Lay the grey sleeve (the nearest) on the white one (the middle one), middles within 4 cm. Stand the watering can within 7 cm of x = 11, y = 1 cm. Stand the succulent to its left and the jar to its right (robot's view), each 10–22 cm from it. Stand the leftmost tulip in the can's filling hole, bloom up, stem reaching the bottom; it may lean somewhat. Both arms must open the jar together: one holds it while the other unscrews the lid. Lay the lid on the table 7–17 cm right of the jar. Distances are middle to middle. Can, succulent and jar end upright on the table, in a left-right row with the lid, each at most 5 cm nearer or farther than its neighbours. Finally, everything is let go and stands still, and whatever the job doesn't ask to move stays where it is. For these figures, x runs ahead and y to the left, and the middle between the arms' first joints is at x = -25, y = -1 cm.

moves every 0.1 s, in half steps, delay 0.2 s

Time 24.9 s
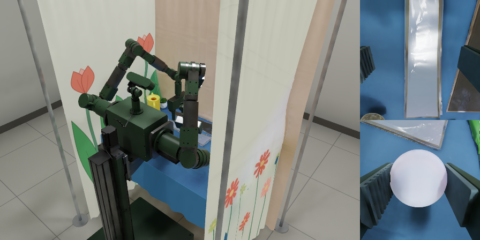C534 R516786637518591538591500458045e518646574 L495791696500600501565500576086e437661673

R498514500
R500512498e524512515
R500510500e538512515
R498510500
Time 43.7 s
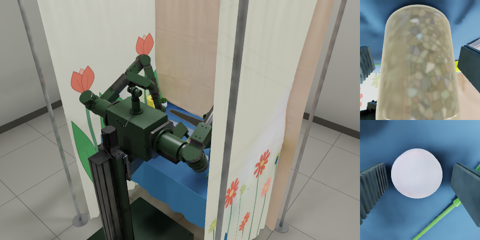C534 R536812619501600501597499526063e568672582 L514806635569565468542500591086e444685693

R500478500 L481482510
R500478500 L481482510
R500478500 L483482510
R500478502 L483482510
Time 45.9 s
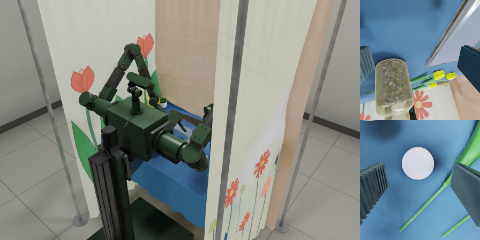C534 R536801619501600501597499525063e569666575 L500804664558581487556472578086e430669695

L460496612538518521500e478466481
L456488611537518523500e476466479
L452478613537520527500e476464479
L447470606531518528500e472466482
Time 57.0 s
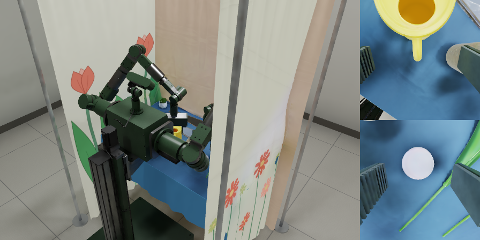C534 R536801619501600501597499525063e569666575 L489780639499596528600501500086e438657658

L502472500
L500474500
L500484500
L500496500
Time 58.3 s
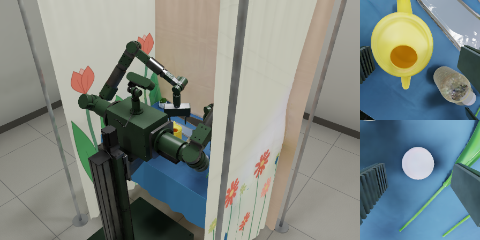C534 R536801619501600501597499525063e569666575 L496774662502595531600497504086e433656667

L491520706508490497500e483508554
L469522716510490499500e481510556
L445522715512488501500e481514558
L425524702511490505500e481514554
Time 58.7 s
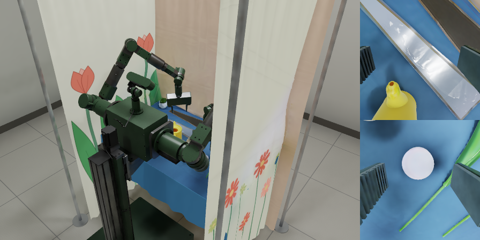C534 R536801619501600501597499525063e569666575 L495778706501593537599494511086e430657677

L413522683509492507500e482514550
L408520658509494507500e480514544
L416518625507494507500e483512536
L430514590505496505500e489510527
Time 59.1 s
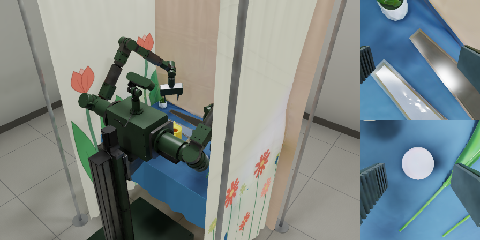C534 R536801619501600501597499525063e569666575 L477783747495589545599498516086e426660688

L460508549504498502500e492504515
L486502518e497502506
hold
hold
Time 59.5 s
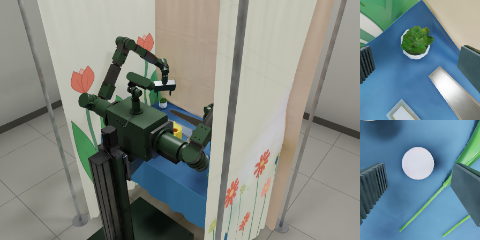C534 R536801619501600501597499525063e569666575 L467785759491588547598500518086e424661692

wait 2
L500510502
L499522506
L497528506
L497528506
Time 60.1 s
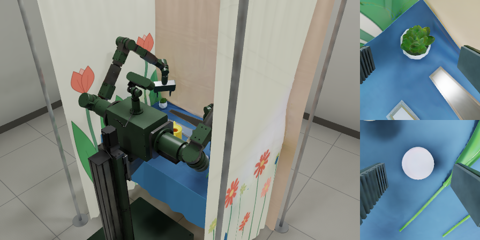C534 R536801619501600501597499525063e569666575 L467787759492588546598500518086e425663693

L499528508
L499528508
L498518504
L498518504
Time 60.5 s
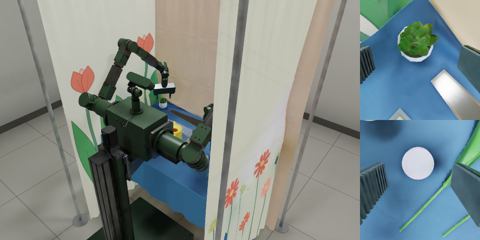C534 R536801619501600501597499525063e569666575 L467793761491588546598500518086e427666695

L499524508
L499526508
L497526508
L497528510
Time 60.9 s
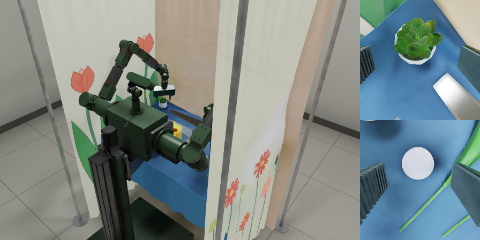C534 R536801619501600501597499525063e569666575 L467797762492588546598500518086e429669697

L499528508
L500516504
L497516506
L497522512
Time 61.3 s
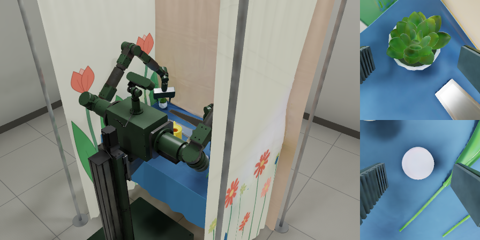C534 R536801619501600501597499525063e569666575 L466803764491588546598500518086e431673699

L499526512
L497526512
L497526512
L497526512
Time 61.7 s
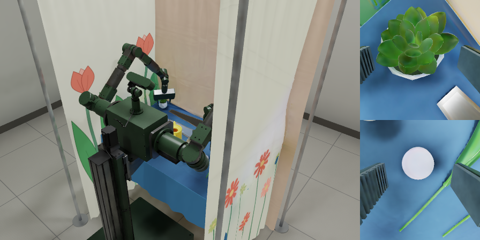C534 R536801619501600501597499525063e569666575 L466807767492588547598500517086e432677701

L499518508
L500506502500500500460
L500500500500500500460
L500500500500500500477
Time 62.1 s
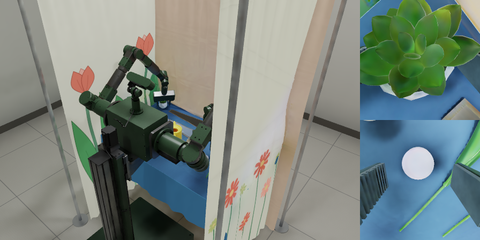C534 R536801619501600501597499525063e569666575 L466811768492588547598500517070e433680702

L500500500500500500484
L500500500500500500484
L500500500500500500484
L500488500
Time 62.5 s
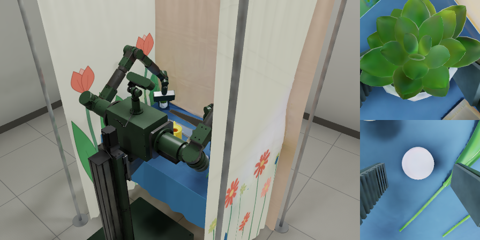C534 R536801619501600501597499525063e569666575 L466811768491588546598500517063e432679702

L500476500
L498474500
L500472502
L502482500
L502482500
L500476500
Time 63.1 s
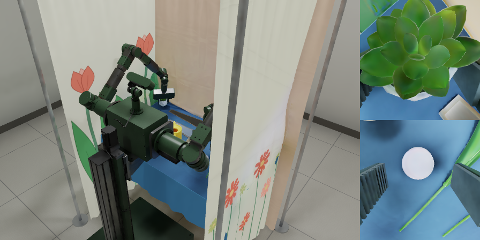C534 R536801619501600501597499525063e569666575 L466806769491588547598500517063e430676702

L500472500
L500472500
L500482500
L500494500
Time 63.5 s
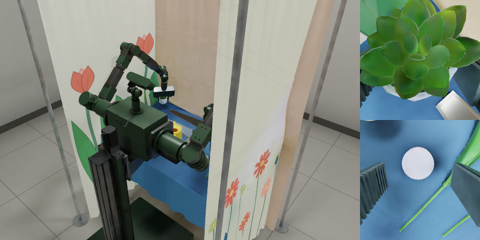C534 R536801619501600501597499525063e569666575 L466800769491588547598500517063e429673701

hold
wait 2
L508498487498498500490e505496493
L521494446497490496490e518486470
L535490398495480493490e531474441
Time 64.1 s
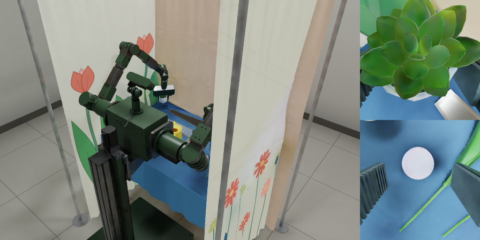C534 R536801619501600501597499525063e569666575 L466799768491588546598500518063e429671698

L538488356493474493490e541468414
L527492328493468495490e547466393
L505498315494462499490e547470377
L478504316498458502490e546478369
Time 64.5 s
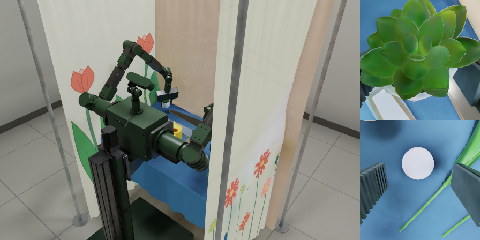C534 R536801619501600501597499525063e569666575 L473798738487591539592496538063e436666683

L454510331499456506490e538486370
L439512355503458508490e533498379
L436512383507462511490e525504396
L446510419507472509490e518508424
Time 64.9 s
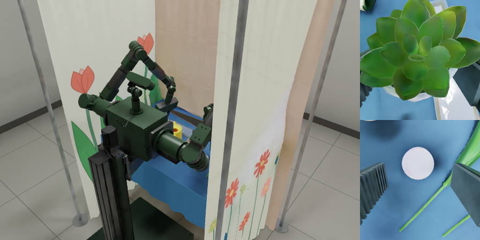C534 R536801619501600501597499525063e569666575 L464800701473591531574499567063e444663658

L465508455505484505490e510506455
L486502484504494502490e504504482
hold
hold
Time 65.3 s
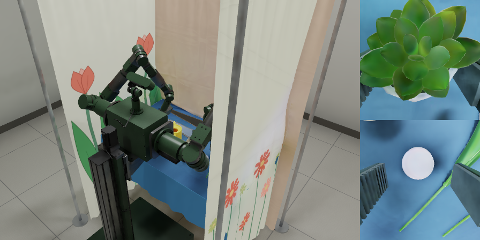C534 R536801619501600501597499525063e569666575 L455801689464588530564500577063e447664646

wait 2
L500512500
L500524500
L498528500e509514539
L498528500e506514549
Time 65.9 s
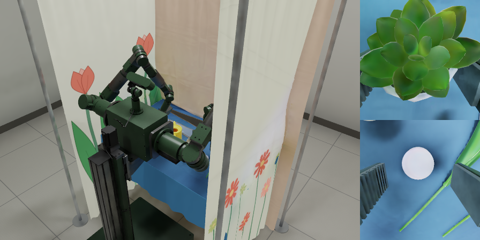C534 R536801619501600501597499525063e569666575 L456803689464588531564499577063e448665647

L500530498
L500524498
L500514500e500508534
L500508500e495504544
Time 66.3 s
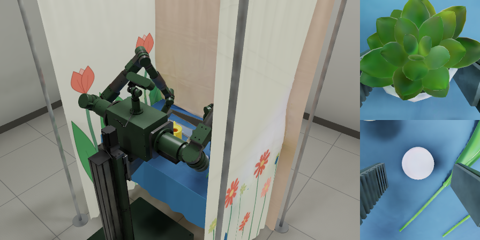C534 R536801619501600501597499525063e569666575 L456809689464588530564500577063e450668653

L498506498
L498506498
L500502500500500500524e497502522
L500500500500500500524e495500522
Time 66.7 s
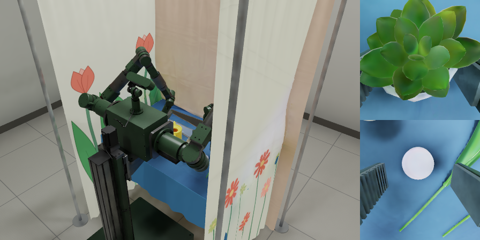C534 R536801619501600501597499525063e569666575 L456810689464588531564499577063e450669658

L500500500498500500512
hold
hold
hold
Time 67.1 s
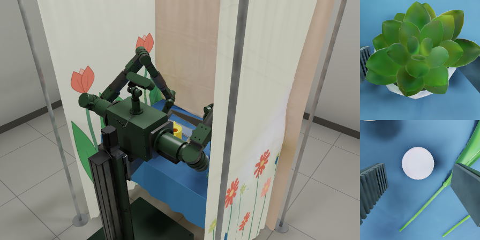C534 R536801619501600501597499525063e569666575 L456810689464588531564500577086e449668660

L500490500497500496500
L500478500493500491500
L500474500491500491500
L502470500491500489500e451468552
L502478500493500491500e458478549
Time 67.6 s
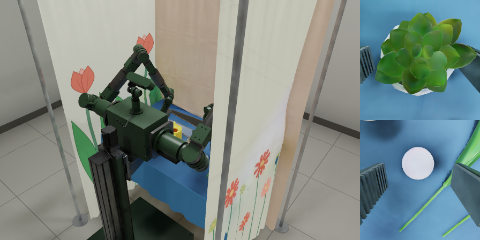C534 R536801619501600501597499525063e569666575 L456807689468591526564500577086e444665665

L502480500493500493500
L502474500491500491500
L502472500491500489500
L502472500491500489500
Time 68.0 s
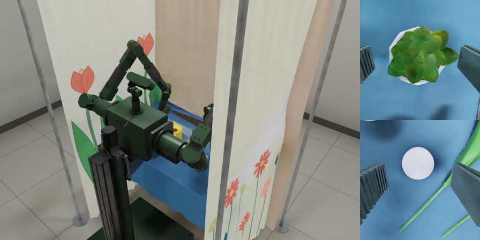C534 R536801619501600501597499525063e569666575 L456802689474594521564501577086e435660673

L502478500493500491500
L502478500495498491500
L502474498493500491500
L502472500491500489500
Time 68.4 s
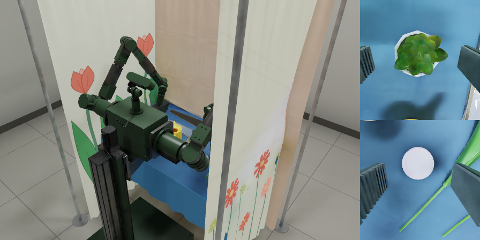C534 R536801619501600501597499525063e569666575 L456797689480597516564500577086e426655678

L502472500491500489500
L502478500493500493500
L500490500
hold
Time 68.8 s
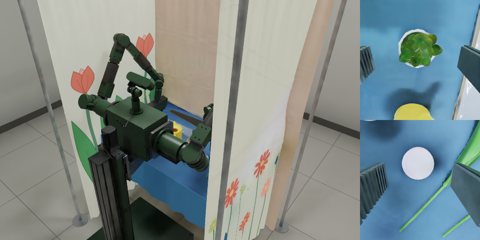C534 R536801619501600501597499525063e569666575 L457791689488599510564500577086e418652683

hold
hold
L498498502e496498500
L493492507e493492493
L488482513498500502500e488484484
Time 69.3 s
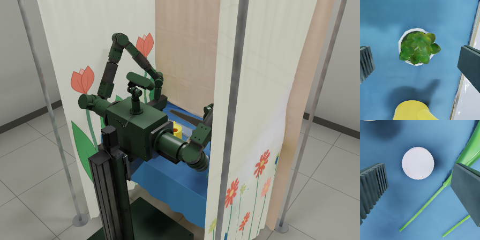C534 R536801619501600501597499525063e569666575 L456791689488599510564500577086e416651683

L484472518496498503500e483480476
L481464520494496501500e479474471
L483456520492496499500e474470465
L488452519491498495500e472470462
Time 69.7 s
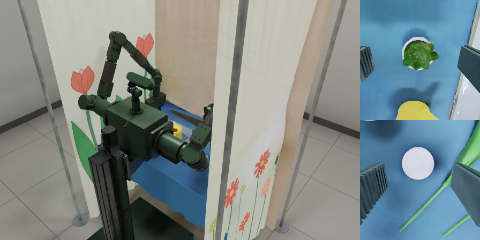C534 R536801619501600501597499525063e569666575 L453785692486599506564504577086e412647679

L492448519491498491500e469470460
L498444518491498489500e469472460
L504444519492498485500e471476460
L508444517492498483500e470478462
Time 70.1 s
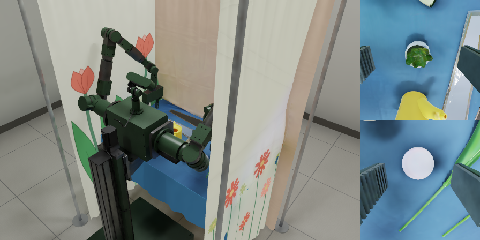C534 R536801619501600501597499525063e569666575 L451774696492600499564506577086e406641671

L510448515494500483500e474482467
L510456513496500483500e477486473
L509466511498500488500e482490480
L505480507499500492500e491494489
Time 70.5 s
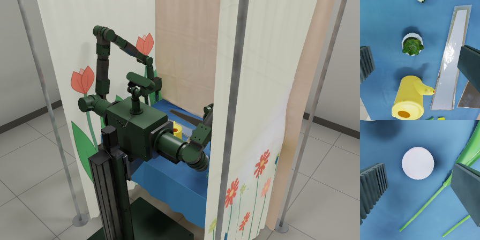C534 R536801619501600501597499525063e569666575 L453764700504600494564502577086e401637664

L502492502e497498496
hold
hold
hold
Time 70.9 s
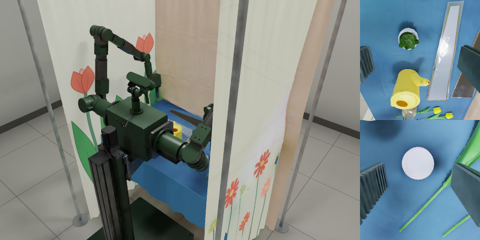C534 R536801619501600501597499525063e569666575 L453761701508599493564500577086e399636662

hold
R516500498494512499500e506506501
R549500494480542500500e516516502
R572496485466570500500e524526505
R571486479459580503500e525530507
R554480485463570506500e523526507
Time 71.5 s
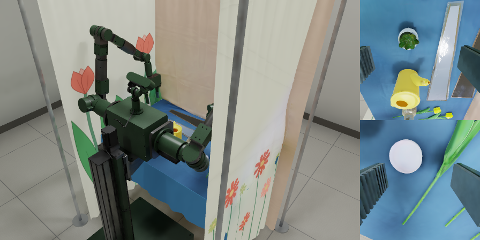C534 R545800617499599486600500497063e571668575 L453761701508599493564500577086e399636662

R530484490475546505500e516518504
R510494497492518503500e506508501
hold
hold
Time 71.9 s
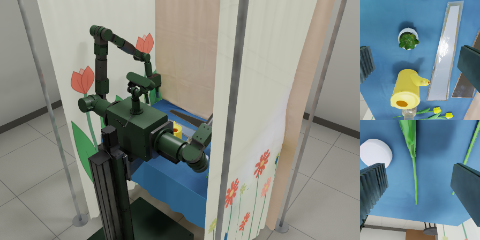C534 R553797615488595471592500461063e575672576 L453761701508599493564500577086e399636662

hold
hold
R498512500500500500484
R496522500500500500484
R494526497500500500494
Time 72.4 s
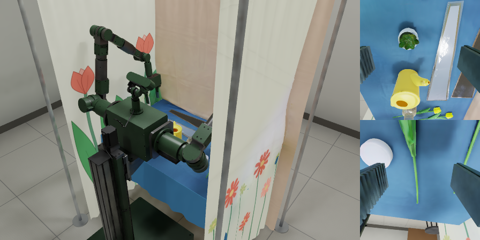C534 R552798615487595471592500461053e575673577 L453761701508599493564500577086e399636662

R494528497e515526508
R496528500e517528508
R496522500
R496522500500502500484
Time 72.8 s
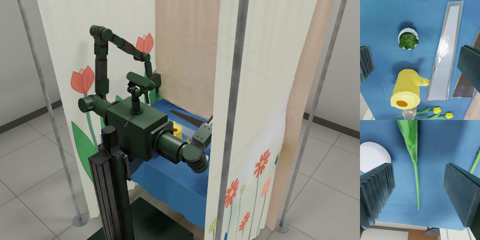C534 R551804614488595471592500461049e577677579 L453761701508599493564500577086e399636662

R494526499500502500484
R494528497500500500494
R494528497
R494526499
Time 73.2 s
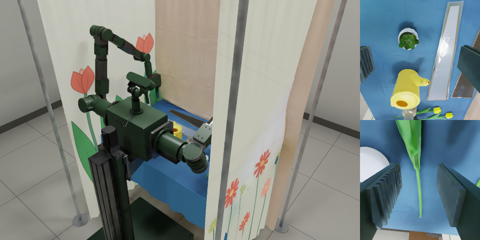C534 R551809614487595471592500460034e578680580 L453761701508599493564500577086e399636662

R496522500
R498514498
R500508498
R500506500
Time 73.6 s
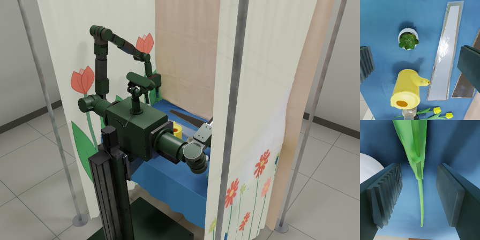C534 R550814614487595471592500460034e578683582 L453761701508599493564500577086e399636662

R500506500
R500502500498502500467
R500500500498502500467
R500500500500500500483
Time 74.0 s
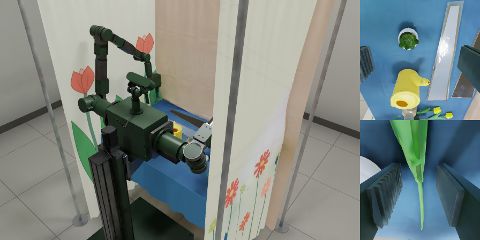C534 R550815613487595470592500460017e578684583 L453761701508599493564500577086e399636662

R500500500500500500492
R500500500500500500493
R500500500500500500493
R500488500
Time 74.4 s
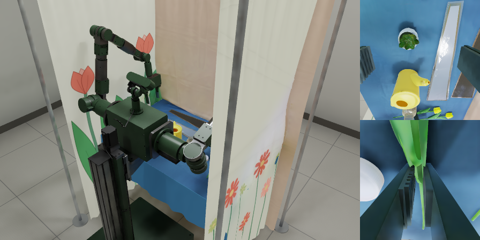C534 R550815613487595470592500460008e578683583 L453761701508599493564500577086e399636662

R500476500
R500472500
R500472500
R500472502
R500472502
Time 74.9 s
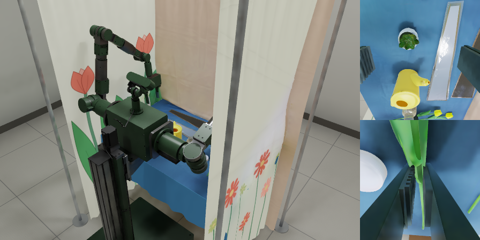C534 R550810613487595470591499459008e577681581 L453761701508599493564500577086e399636662

R500472500
R500472500
R500484500e507496489
Re509504493
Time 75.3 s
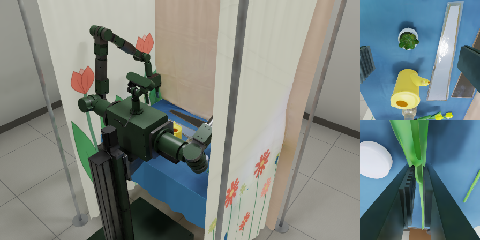C534 R550804614487595470591499459008e577678579 L453761701508599493564500577086e399636662

hold
hold
hold
R501498506504500499494e500496498
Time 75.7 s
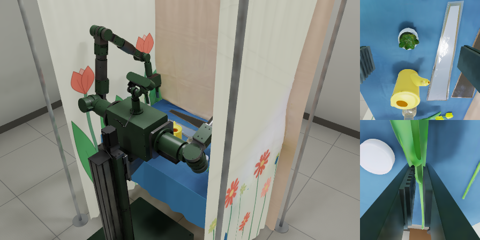C534 R550803614487595471591500459008e577676578 L453761701508599493564500577086e399636662

R505494525513498496494e493486493
R506484549523496491494e485472490
R505472573534494486494e476460485
R501456593544490483494e466450480
R492436610552486484494e459440473
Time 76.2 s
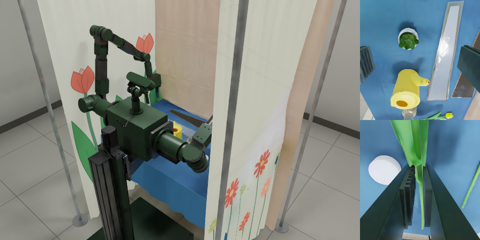C534 R551800623494599486592500461008e574671575 L453761701508599493564500577086e399636662

R479416620558482485494e452434468
R461396620560480487494e446434463
R439378615562474489494e441432456
R417368601561470493494e437434452
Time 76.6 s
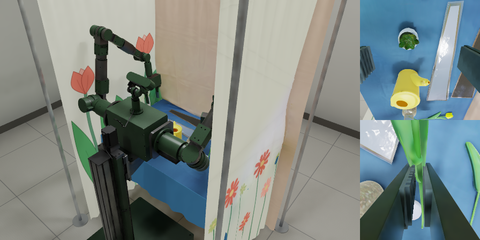C534 R546782649504596529597504474007e565658569 L453761701508599493564500577086e399636662

R398362578559466497494e436438450
R381362554554462501494e434444447
R367372530548458502494e434450447
R367388504540458503494e438458450
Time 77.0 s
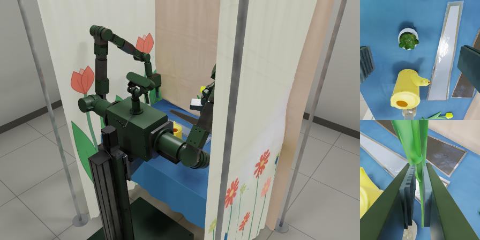C534 R524753666493574567600507502007e552646559 L453761701508599493564500577086e399636662

R371408484532460502494e443466453
R387426472524466503494e449472457
R407446468516472504494e458480465
R431464471512476498494e469486474
